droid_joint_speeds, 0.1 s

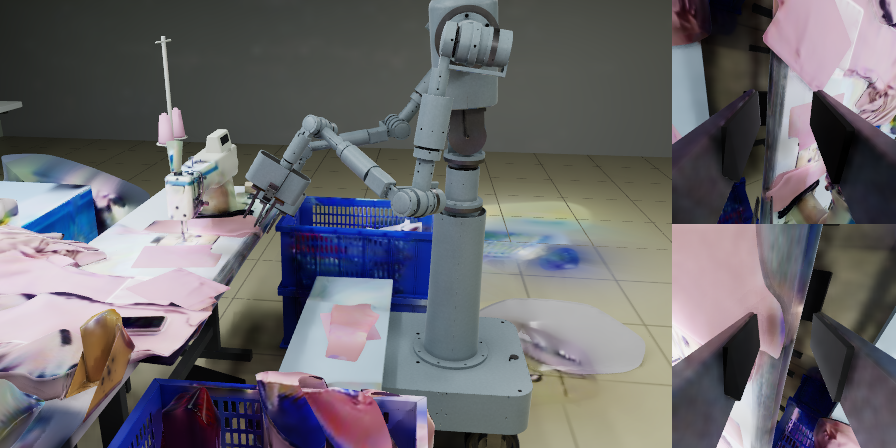R joints 133 -99 -103 -43 -2 52 98, 632 -116 323, 49 8 -87, -86 -13 -50, 41. L joints -104 -83 130 -111 12 90 -135, 551 298 505, 53 6 -85, 84 9 53, 39. Base. Head 0 47. Camera 122 1910 1088, 12 -93 -34, -99 -12 0

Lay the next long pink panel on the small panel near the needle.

[0.03, 0.01, -0.04, 0.08, 0.02, -0.06, 0.02, 0.55, 0.00, 0.00, 0.00, 0.00, 0.00, 0.00, 0.00, 0.55, 0.000, 0.000, 0.00, 0.00, 0.00]
